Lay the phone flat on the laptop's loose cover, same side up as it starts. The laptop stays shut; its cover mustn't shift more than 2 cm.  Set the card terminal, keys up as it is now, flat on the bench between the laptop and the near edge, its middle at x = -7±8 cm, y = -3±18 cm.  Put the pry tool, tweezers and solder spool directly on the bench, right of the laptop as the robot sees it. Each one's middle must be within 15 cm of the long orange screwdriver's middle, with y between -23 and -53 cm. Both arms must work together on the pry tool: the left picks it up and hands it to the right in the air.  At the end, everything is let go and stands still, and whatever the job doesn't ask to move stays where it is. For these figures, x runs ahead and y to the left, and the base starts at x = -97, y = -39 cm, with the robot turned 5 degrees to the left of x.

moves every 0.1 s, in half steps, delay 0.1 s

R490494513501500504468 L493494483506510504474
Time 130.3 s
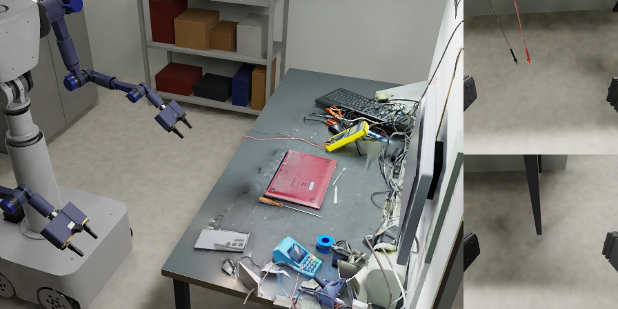C535 R376818569571566476465503406082e241775615 L450821763567569474460504408082e321774819 E500536

R477490524503498507468 L483490464511518506474
R456478547504498516480 L477476432520534512485
R440468565506498521494 L468468407528550517495
R428460578507496523500 L466456393533556519500
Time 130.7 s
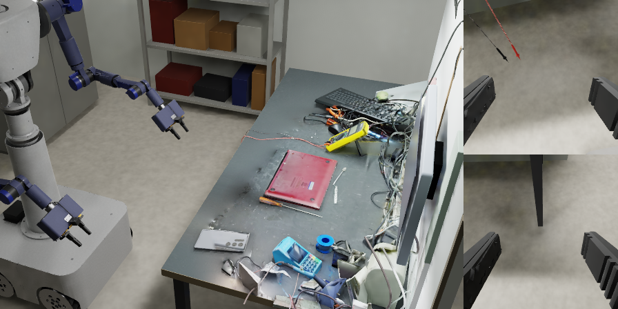C535 R369814577566572478466502406053e240775619 L446819752556577470442511419058e331772819 E500536

R420458585508496525500 L463456385536560520500
R419456588508496527500 L463452379534562521500
R419456590507494528500 L463452379534560521500
R421454589507496528500 L463450379536562520500
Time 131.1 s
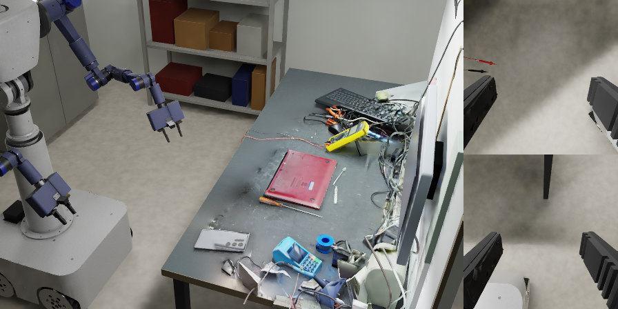C535 R353804595552584484468501405051e237775627 L438810729530592474411517458057e355764807 E500536

R420454587508496527500 L462450377536562520500
R420454587508496525500 L465450383531558520500
R419454588508496525500 L466452391531554518500
R419452590508494527500 L475464420522538513500
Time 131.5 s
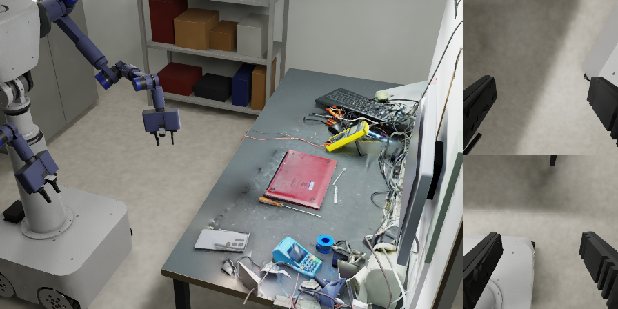C535 R335794613534593490470500405051e239774633 L430801705506599491400507505057e374748781 E500536

R421452589508494527500 L482474443514526509500
R429456582507496523500 L489490472509512505500
R435460575506496521500 L494494490
R452472553504496516500 L495502498
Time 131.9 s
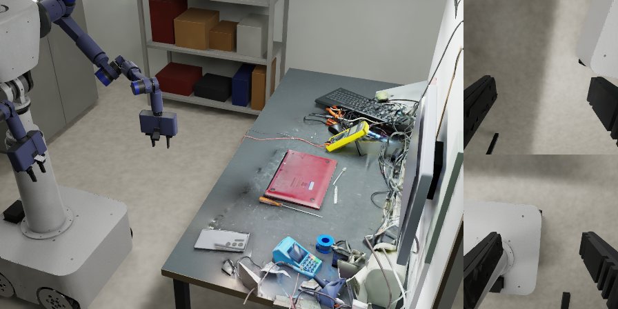C535 R319784631517598496472501404051e244773640 L428797695500600500402500522057e378735766 E500536

R469480536503498512500 L495502498
R483492517500498506500e506494521 L493502499
R495500504e498496518 L493502499
L497502499
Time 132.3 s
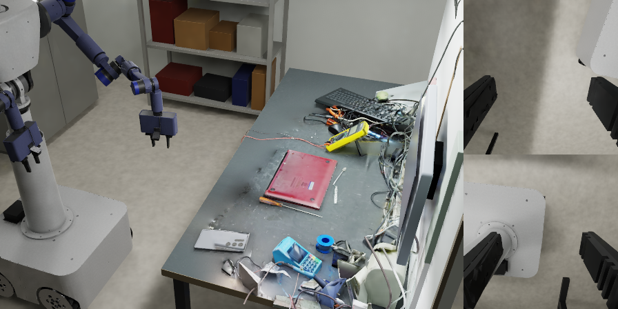C535 R314780638511599498474501404051e248772644 L428796695500600500402500521057e378735766 E500536

hold
B505500501
B510500501
B515500500
B518501500
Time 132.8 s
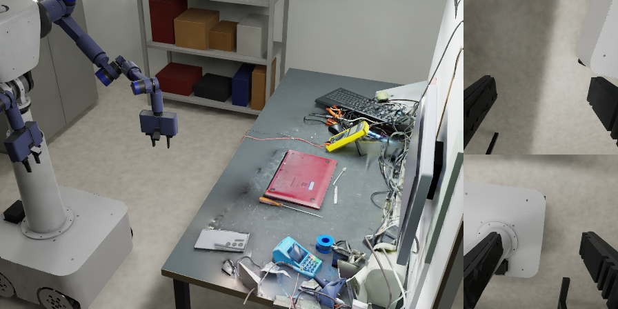C535 R314781638511599498474501404051e248772644 L428796695500600500402500521057e378735765 E500536

B519501500
B519501500
B519501500
B519501501
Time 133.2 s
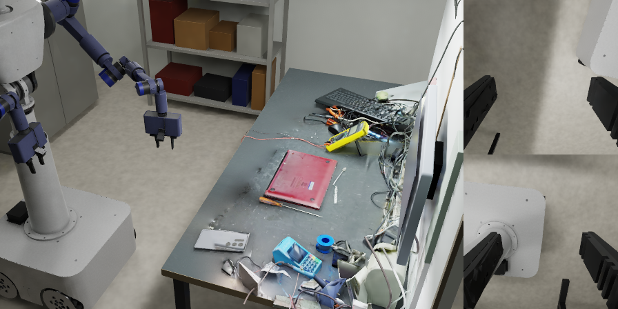C535 R319781635511599498474500404051e253772642 L433796693500600500402500521057e383735763 E500536

B519501501
B519501500
B519501500
B519501500
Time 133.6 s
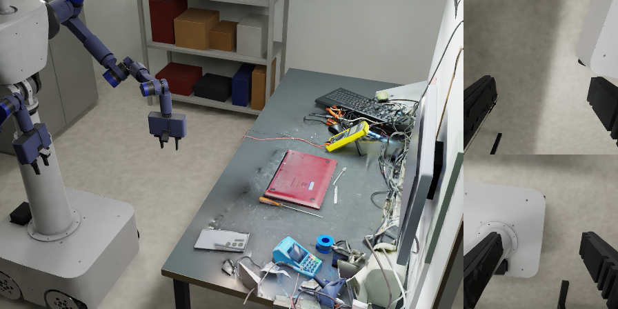C535 R324781634511599498474500404051e257772641 L438796691500600500402500521057e388735762 E500536

B519501500
B519501500
B519502500
B519502500
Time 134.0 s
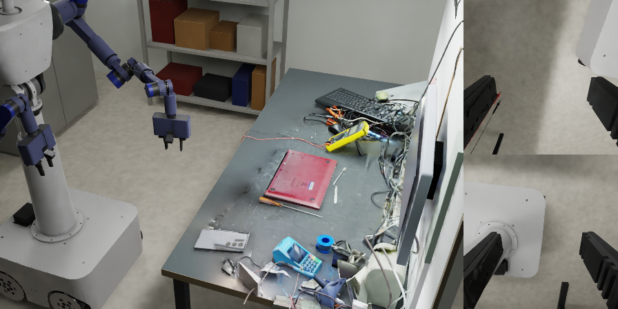C535 R328781632511599498474500404051e262772639 L442796689500600500402500521057e393735760 E500536

B519502500
B519501500
B519501500
B519501501
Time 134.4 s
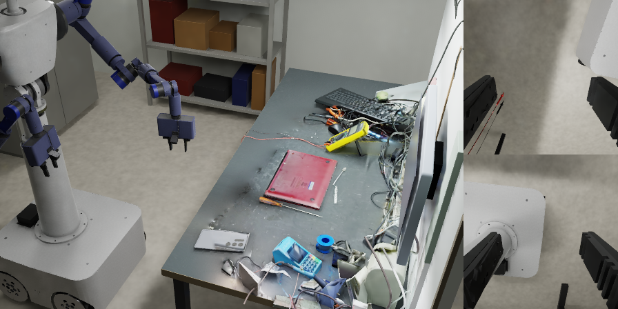C535 R333781631511599498474500404051e266772637 L447796688500600500402500521057e397735759 E500536

B519501501
B519501500
B519501500
B519501500
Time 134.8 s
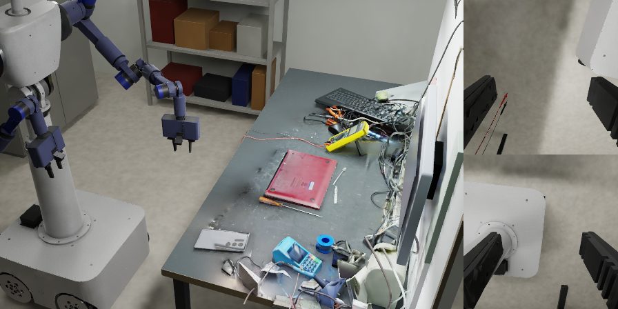C535 R338781628511599498474500404051e272772635 L452796686500600500402500521057e402735757 E500536

B519502500
B519502500
B519502500
B519501500
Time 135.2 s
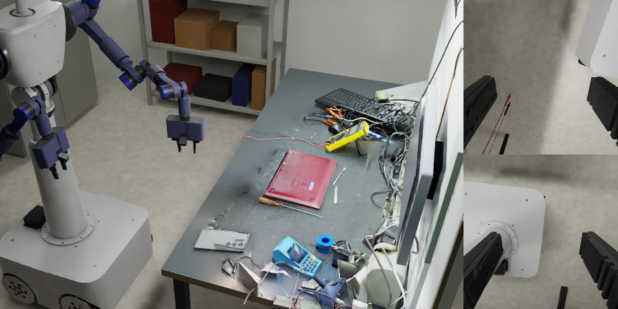C535 R343781627511599497474500404051e276772634 L457796684500600500402500521057e407735755 E500536

B518501500
B518501500
B518501500
B519501500
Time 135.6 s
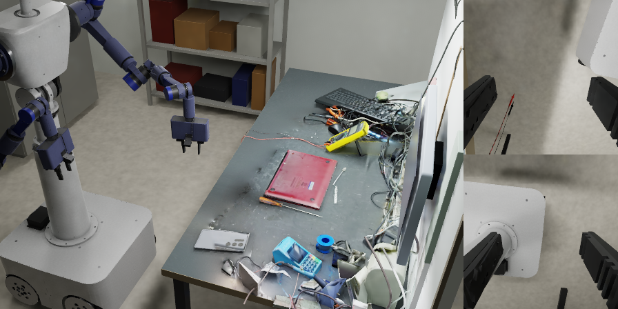C535 R347781625511599497474500404051e281772632 L461796682500600500402500521057e411735753 E500536

B519501500
B519501500
B519501500
B519502500
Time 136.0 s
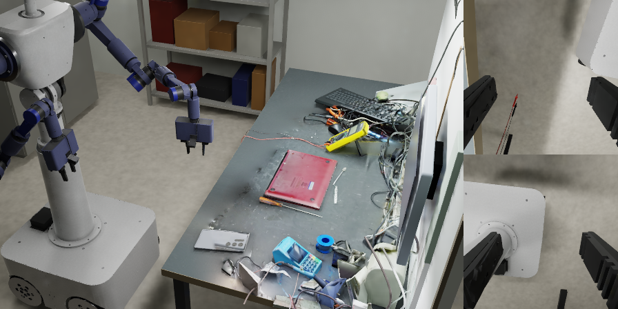C535 R352781623511599497474500404051e286772630 L466796681500600500402500521057e416735751 E500536

B519502500
B519502501
B519501501
B519501500
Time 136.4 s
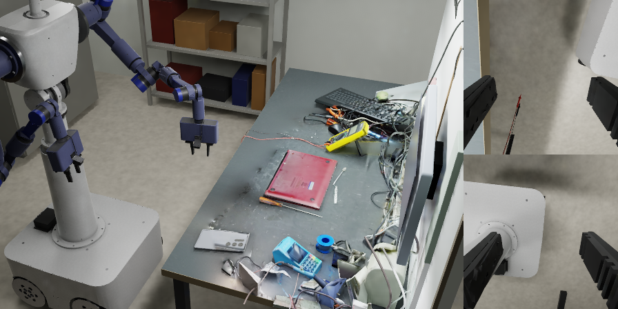C535 R356781622511599498474500404051e290772629 L470796679500600500402500521057e420735750 E500536

B519501500
B519501500
B519501500
B519501500
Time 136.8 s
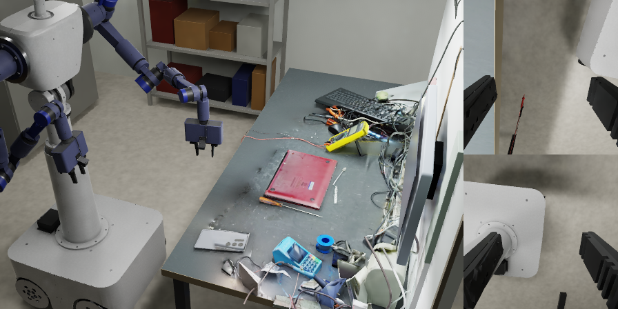C535 R361781620511599498474500404051e294772627 L475796678500600500402500521057e425735748 E500536

B519501500
B519501500
B519502500
B519502500
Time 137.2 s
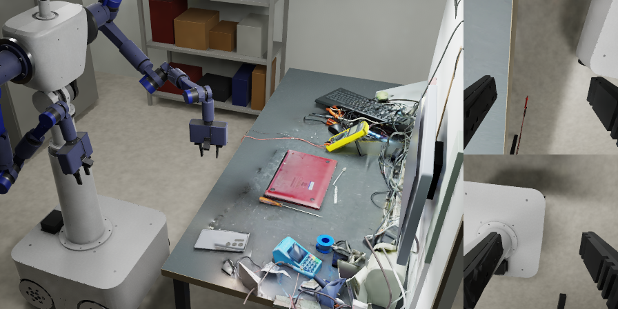C535 R366781618511599498474500404051e300772625 L480796676500600500402500521057e430735746 E500536

B519502500
B519501500
B519501500
B519501500
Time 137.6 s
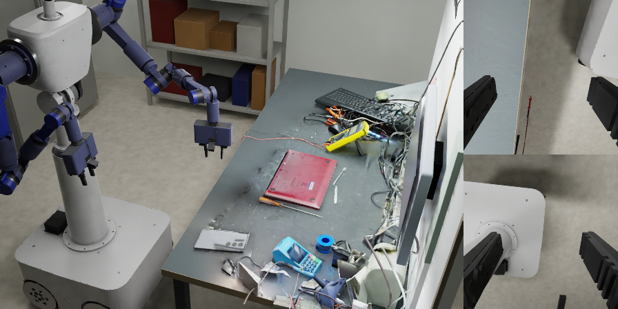C535 R371781617511599498474500404051e305772623 L485796674500600500402500521057e435735745 E500536

B519501500
B519501500
B519501501
B519501501
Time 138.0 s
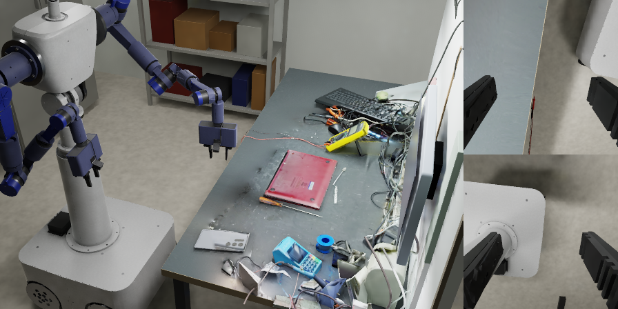C535 R376781615511599498474500404051e309772622 L490796672500600500402500521057e440735743 E500536

B519502500
B519502500
B519502500
B519501500
